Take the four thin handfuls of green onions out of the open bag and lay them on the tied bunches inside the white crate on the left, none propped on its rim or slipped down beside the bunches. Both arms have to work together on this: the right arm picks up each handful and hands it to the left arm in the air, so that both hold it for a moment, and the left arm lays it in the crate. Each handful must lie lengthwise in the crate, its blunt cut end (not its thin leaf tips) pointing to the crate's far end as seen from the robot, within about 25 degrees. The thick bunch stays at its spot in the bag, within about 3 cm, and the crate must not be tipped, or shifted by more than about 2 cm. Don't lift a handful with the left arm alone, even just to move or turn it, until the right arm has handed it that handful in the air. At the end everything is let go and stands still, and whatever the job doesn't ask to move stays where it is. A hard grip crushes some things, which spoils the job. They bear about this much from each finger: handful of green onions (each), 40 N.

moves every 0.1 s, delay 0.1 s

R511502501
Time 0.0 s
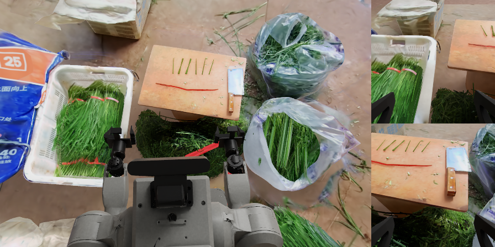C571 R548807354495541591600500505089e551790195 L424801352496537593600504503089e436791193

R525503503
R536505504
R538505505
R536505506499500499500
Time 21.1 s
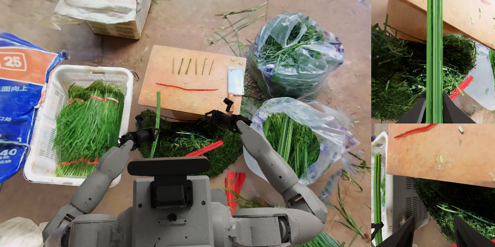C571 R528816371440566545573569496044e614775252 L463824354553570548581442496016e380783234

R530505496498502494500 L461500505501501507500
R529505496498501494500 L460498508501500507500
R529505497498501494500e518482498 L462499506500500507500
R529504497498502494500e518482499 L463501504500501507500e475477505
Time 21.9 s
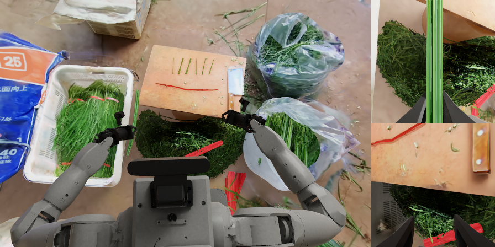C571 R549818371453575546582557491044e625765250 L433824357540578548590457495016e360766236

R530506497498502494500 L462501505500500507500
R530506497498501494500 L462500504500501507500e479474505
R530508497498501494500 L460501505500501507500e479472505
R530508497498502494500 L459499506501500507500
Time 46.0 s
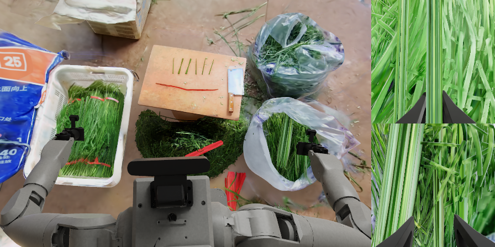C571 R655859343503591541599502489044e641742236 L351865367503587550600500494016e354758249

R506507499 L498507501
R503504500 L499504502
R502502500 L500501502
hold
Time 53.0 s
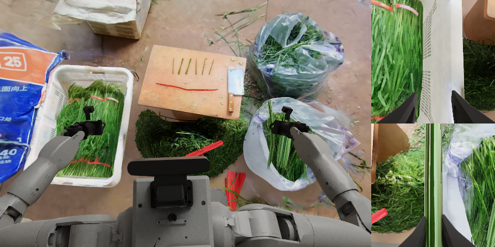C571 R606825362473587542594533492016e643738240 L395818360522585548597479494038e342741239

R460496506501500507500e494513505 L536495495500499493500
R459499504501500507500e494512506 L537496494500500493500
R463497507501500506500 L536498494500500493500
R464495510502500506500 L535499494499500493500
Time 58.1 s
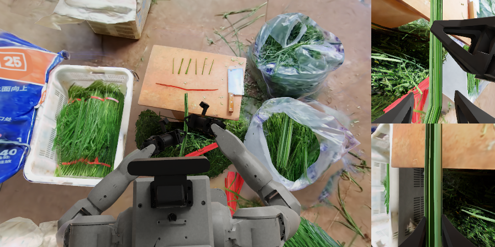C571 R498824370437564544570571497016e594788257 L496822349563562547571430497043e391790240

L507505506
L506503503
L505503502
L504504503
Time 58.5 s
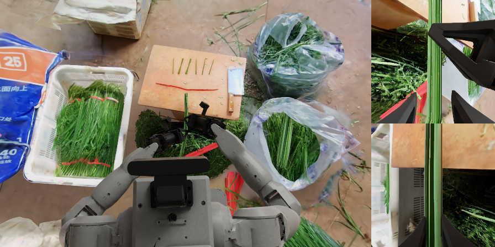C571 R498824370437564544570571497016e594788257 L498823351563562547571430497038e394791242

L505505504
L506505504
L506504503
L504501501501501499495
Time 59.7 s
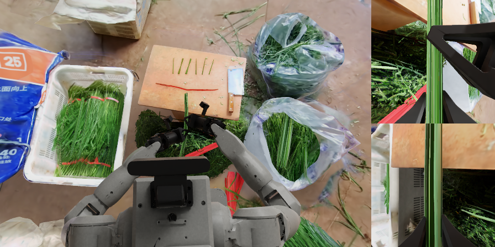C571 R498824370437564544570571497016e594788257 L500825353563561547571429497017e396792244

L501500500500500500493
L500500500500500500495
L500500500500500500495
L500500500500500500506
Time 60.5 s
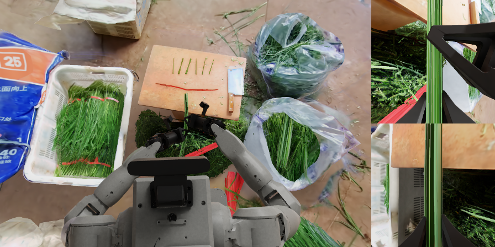C571 R498825370437564544571571497016e594788257 L500826353563561547571429497016e396792244

R500500500500500500529
R500499500500500500518
hold
R509491499
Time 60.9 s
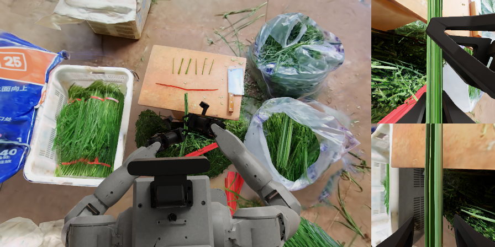C571 R498824370437564544571571497044e594788257 L500826353563561547571429497016e396792244

R517483498
R526480496 L492500501
R535485495 L485500502
R537496490 L474500504
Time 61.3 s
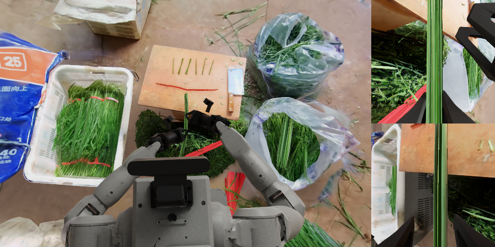C571 R504816371437563546569572498044e599785256 L499825353564561547571429496016e395791244

R536502487 L468500505500500502500
R536505486 L466500504500500505500
R537506486 L466500503500500506500
R538505487 L467498503500501506500
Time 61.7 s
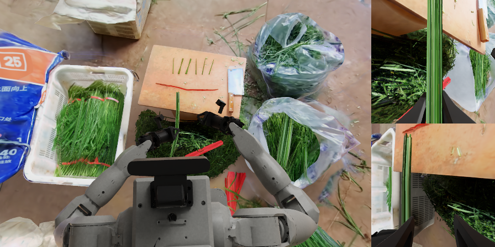C571 R519816369437563545570572497044e609779251 L487825355561563547573432496016e388788243

R537504488 L466500504500501506500
R536505487499500498500 L466500505501500506500e485491495
R536506486498500496500 L466499505501500506500e486491495
R536505486498500495500 L467500502500500506500
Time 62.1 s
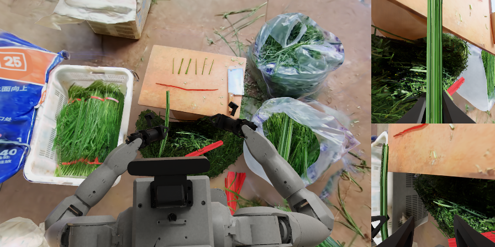C571 R533817366439564546571570497044e618772246 L474825357556568548579438496016e380783242

R536503488499500495500 L468501501500501507500
R537503488499500494500 L466500503500500507500
R537504487498500494500 L465499505501500507500
R536504487498499494500 L466498505501500506500
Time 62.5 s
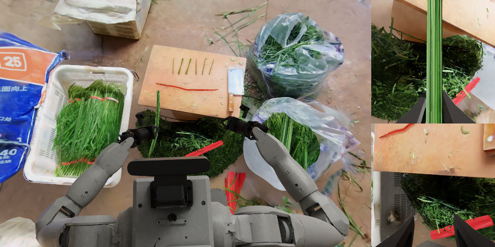C571 R548818363444569546576565495044e626763242 L461825357550573548584446496016e374779241

R536504488499499494500 L466499504500501506500
R537504488499500494500 L466499504500501506500
R537505487498500494500e521468494 L466499504501500506500
R537506487498500494500e520467495 L465499504501500506500
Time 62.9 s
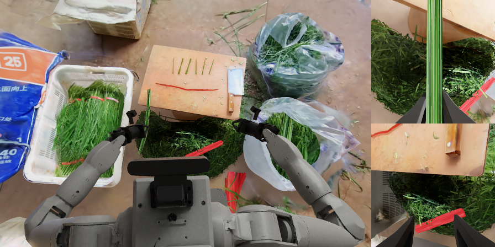C571 R562818360449573546580560495044e634754239 L448825359544576548588453495016e367773241

R539504488498500493500 L465501503500500507500
R539504488498501494500 L465500504500500507500
R537505487498500494500 L465499506501500507500e480478504
R537507487498500494500 L465499505501500507500e479476505
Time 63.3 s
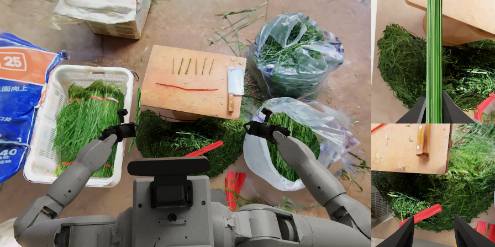C571 R576818358455577545585553494044e641742238 L436825360537579548592460495016e361767241

R538507487498500494500 L463499506501500507500
R538506487498500494500 L464497508501500506500
R538507486498500493500e509475495 L464498507501500507500
R537509485497500493500e506480494 L465500506501500507500
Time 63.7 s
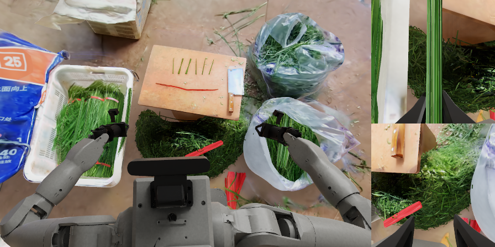C571 R591819355461580546588547493044e646731237 L422825360530582548595468494016e354759241

R536511484497500494500 L465501506501500506500
R535513483497500495500 L465502505501500506500
R535514483497500494500 L464503505500500507500
R536513486498500494500e496507485 L465505505500500507500
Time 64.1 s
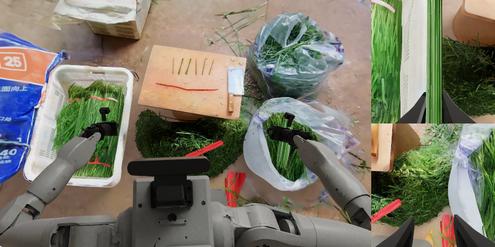C571 R606821352468583545592539492044e647725234 L409826362523584549597476494016e350754241

R534513487498500495500e493514483 L466507505501500507500e491485504
R533515488499502496500 L467508505501500507500e492486504
R532516488498501495500 L467508506501500507500
R533517487498500495500e495509491 L467509508501500506500
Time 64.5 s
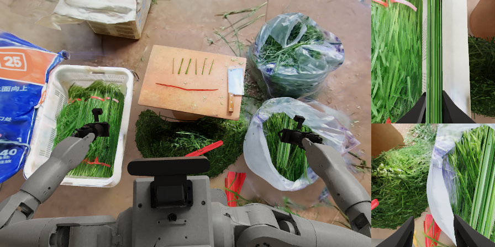C571 R620825349475586545594532491044e646728230 L396830363516586548599486493016e347749242

R534516490499500495500e494512492 L469510507501500506500
R533516493500502495500 L470514505501500506500
R531518492499501495500 L471516505501500506500
R530519492498500495500 L473518505501500506500
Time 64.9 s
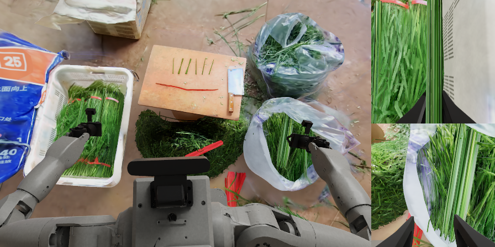C571 R634832345482588543597524490044e645730228 L384835364509587549600494493016e346748243

R532517495499500494500e496510501 L475519506501499505500
R531516499500500494500e495513501 L478521506
R529517500501502495500 L481523505
R526523494500501495500 L481525504
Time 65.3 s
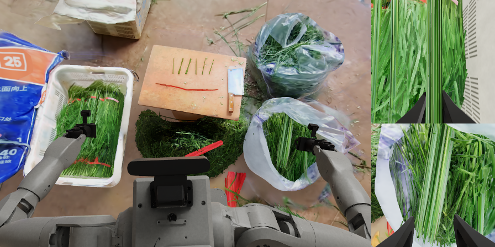C571 R646840344490590543598516490044e644733229 L374844365504587550600500493016e347750244

R527523494500501495500 L482525505
R527524495499501495500 L485526505
R525520500500501496500 L488526505
R516510504 L493516504
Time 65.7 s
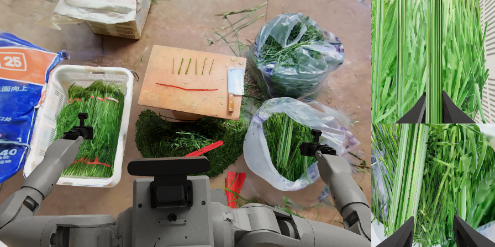C571 R656851340496591541599509490044e643737231 L367854366503587549600500493016e350754245

R513509503501500497500 L496513504
R512512500500500497500 L497513504
R512513499500501497500 L493514504
R509512498 L495512503
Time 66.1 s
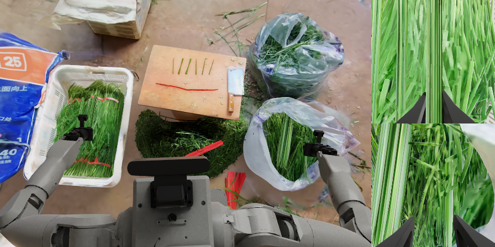C571 R662855341501591541599504489044e641741233 L364861366503587550600500494016e353757247

R504507499 L499506502
R505505500 L500504502
R505505500500500499500 L499504503
R507505500 L498505503
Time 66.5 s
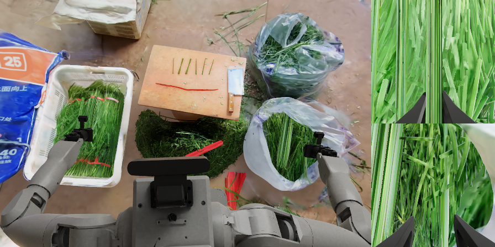C571 R665859340502591542599503489044e640744234 L363864366503587549600500494016e354759248

R504506499500500498500 L498506502
R504507498 L499506502
R504507498 L499505502
R504504499 L500503503
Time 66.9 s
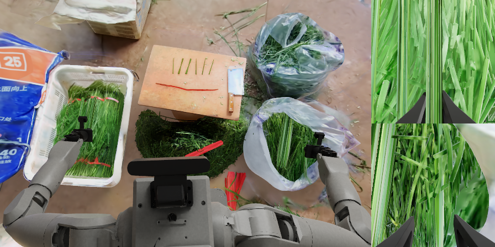C571 R667861340504591542599501489044e639746234 L362867366503587549600500494016e355760249

R502501500 L500501502
L501499502
L501499502
hold
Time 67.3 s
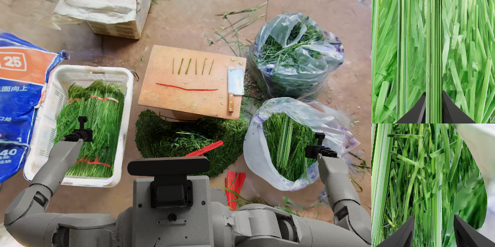C571 R667861340504591542599501488044e638747235 L362867367503587550600500494016e356760249

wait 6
R502505509 L500503500
R504510519 L500506500
R503511527 L501508499
R501506525 L501505499
R502506525 L501505500
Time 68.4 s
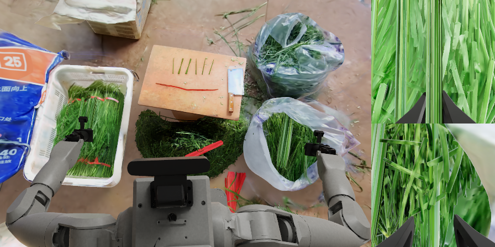C571 R668866345504591541599501489044e635752240 L362869367503587550600500494016e357761250

R502505518 L500503501
R504508518 L500505501
R499506516 L500504500
R502508521 L501505500
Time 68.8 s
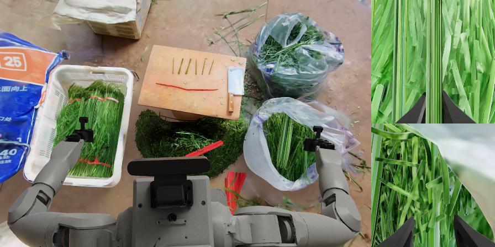C571 R670868351504591542599501489044e632757247 L362871367503587550600500494016e357762250

R501505517 L500504500
R503510516 L500504500
R500512515 L500504500
R500514512 L500504500
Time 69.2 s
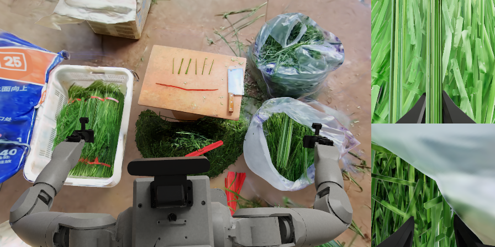C571 R671872356504591541599501489044e628761254 L362873367503587550600500494016e358763251

R497511512 L500503500
R498509508500500500495 L501502500
R500507504500500500495 L500502500
R499507502
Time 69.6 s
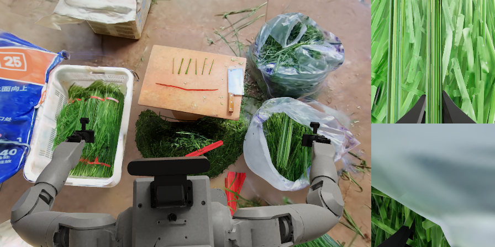C571 R671876359504591541599501489041e623765260 L362874367503587550600500494016e359764251

R499508501 L500502500
R498509501 L500502499
R498508503 L500502500
R498504502500500500495 L501502500500501500519
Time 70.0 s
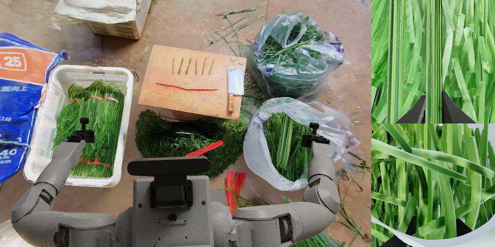C571 R671880359504591541599501489039e621766262 L362874367503587550600500494016e359764251

R498501502500500500495 L501502499500501500519
R499500501500500500492 L500501499500500501512
R500500501500500500492 L498501499
R500500501500500500492 L498501498
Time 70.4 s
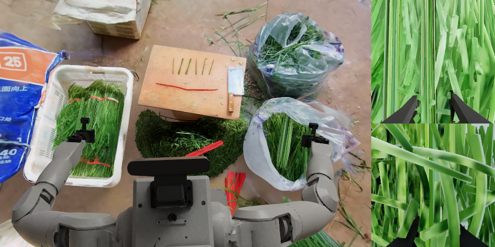C571 R671880360504591541599501489029e620767264 L362874368504586550600500493034e359764251

R499499501500500500492 L499501498
R499500500500500500492 L499501498
R500500500500500500492
R501500500500501500493
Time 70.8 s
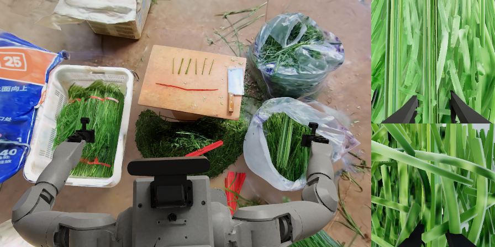C571 R671880360504591541599501489017e620767264 L362874368504586550600500493034e359764251

R501500500500501500494
R500501499500500500495
R500500500500500500495
R500500500500500500506
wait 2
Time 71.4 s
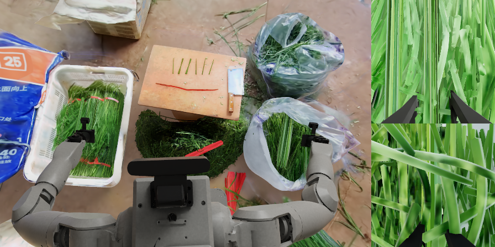C571 R671880360504591541599501489016e621766263 L362874368503586550600500493034e359764251

hold
R499488500 L500490500
R500475500 L500480500
R498466499 L500472500
R509460495 L495468502
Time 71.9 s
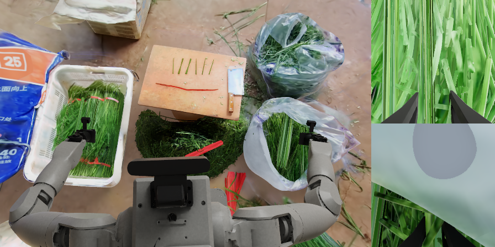C571 R666875362502591542599503489016e623764260 L364870367504587550600500492034e357762250

R504460496 L498467501
R495463498 L501469499
R487467498 L506470498
R484469497 L507471497
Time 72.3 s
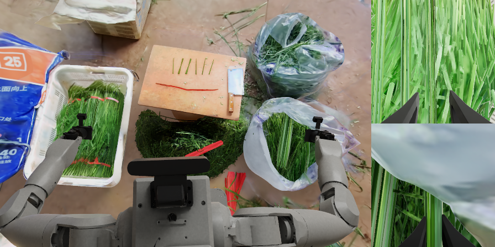C571 R667860362504591542599501488016e632756251 L364858368503587550600501493034e352756247

R481471497500499502500 L510471497
R481470498500499504500 L510471497e492490490
R480471499500499504500 L512472497e494491491
R478472499500499504500 L514475495
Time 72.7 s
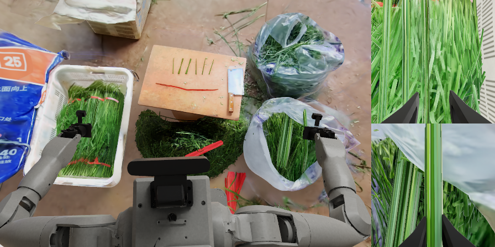C571 R659847361500590543599506488016e637749244 L367846368503586551600501493034e348750244

R475474499500498505500 L517477493
R473477499499498505500 L516476495
R472479499499499505500 L517474497500500497500
R469479501500499505500 L519475497500500495500
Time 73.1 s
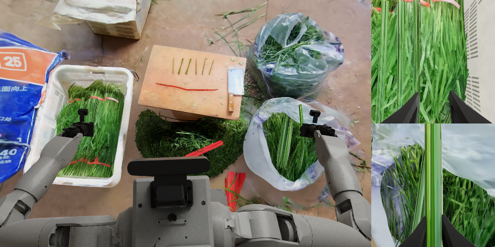C571 R649837362493590543599513489016e640743240 L374836366504587550600500493034e346747242

R467482501501499505500e508483497 L520478495499500494500
R466485501500499506500e509481499 L522480494499500494500
R468485501500498505500 L524481494500500494500
R468484504501499504500 L525482495500500494500
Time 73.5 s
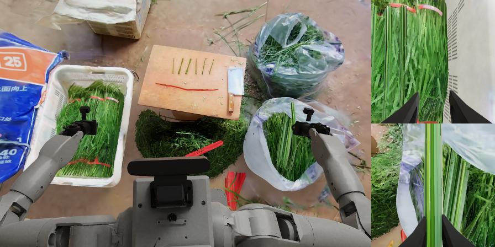C571 R636830362485589543597521490016e642739239 L382827364510586549599492493034e344743241

R464488504501499505500 L525484495499500494500
R462492502500499506500e504492503 L526485495499500494500
R462495502500499507500e504492505 L528487495500500494505
R463493503501498505500 L529489494500500494505
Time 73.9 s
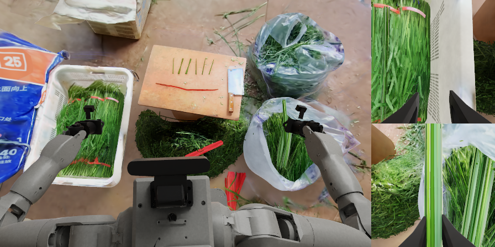C571 R622826362478588543595529490016e643738238 L392821363517586549599484494034e343743240

R467489509502499504500 L530491494500500494500e501501501
R462489510503499506500 L532492494500500493500e502503502
R460494508502500507500e498505506 L531492496500500493500
R459500504501500507500e498504507 L530491498501499493500
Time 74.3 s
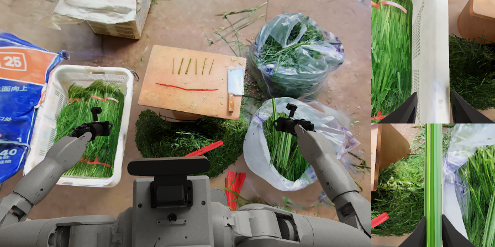C571 R608823364472585544593535492016e642740239 L404819359524585547597477494037e344744240

R462498505501499506500 L532493497501499493500
R465494509502499505500 L533496496500500493500
R463492512503499506500 L533497496500500493506
R459497507501499507500e493514507 L532498495500500493506
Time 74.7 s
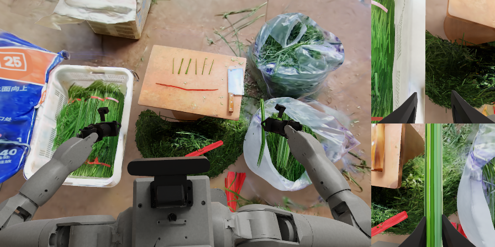C571 R594823364465583544590542493016e640744241 L415817358530582548595469494039e347748240

R459499504501500507500e493513507 L534499495500500493500
R462497506501500506500 L533499495500499493500
R462493510502500506500 L533499496500499493500
R460495509502499506500 L533498495500499493500
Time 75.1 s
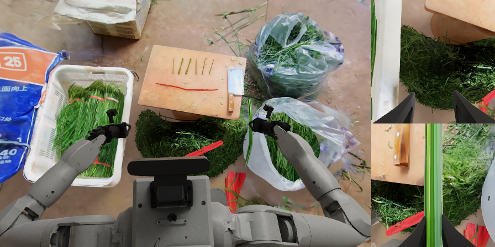C571 R579824364458580543587549493016e636750243 L428817356536580548592461494042e351755240

R459497506502499507500 L532499495499499493500
R460499505501500507500e489516507 L533498495500500493500
R460498506501500506500e489515508 L533498496500500493505
R462495508502499506500 L533498496500499493505
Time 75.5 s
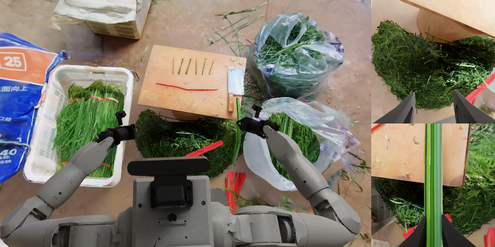C571 R563825365451576543582556494016e631758244 L440817354543577547589454495043e355761240

R462493510503500507500 L532498497500499493500
R461496507502500506500 L533498496500500493500
R459498504501499506500 L532498496500499493500
R459497505501499507500 L532497496500499493500
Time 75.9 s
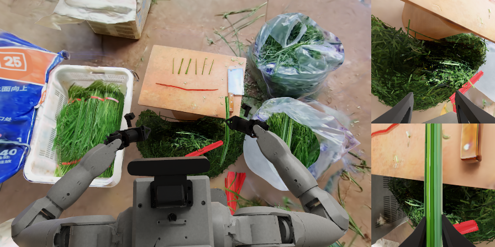C571 R549825367445571544578563495016e625765247 L452818352549574547585447495046e361767240

R461496507502500507500 L533497496500499493500
R462496508502500506500 L533498495500500493500
R462498506501500505500 L532498496500500493500
R462498506501500504500 L531498497500499493500e523520495
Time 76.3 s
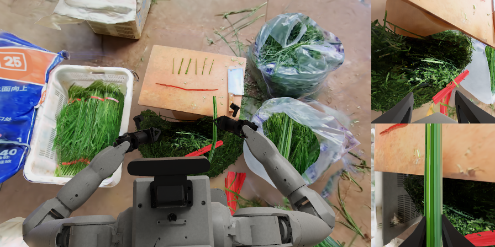C571 R533824367439566544572569496016e617773249 L464818350555570546580440496046e368774240

R461498506 L531497497500499493500e525520494
R462497507 L533498495500499493500
R462496508 L532501493499499493500
R464496508 L530500495499499493500
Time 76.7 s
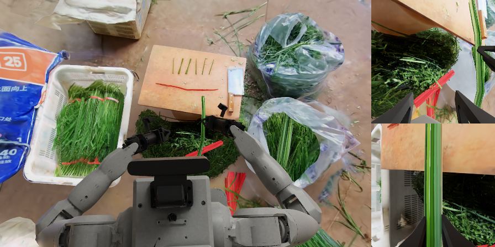C571 R518825368438565544571571496016e608779251 L477817349560565547575434496046e376780239

R476496506 L519499498500499496500
R481498505 L516499499
R482500504 L515499500500499498500
R483499505 L515499499
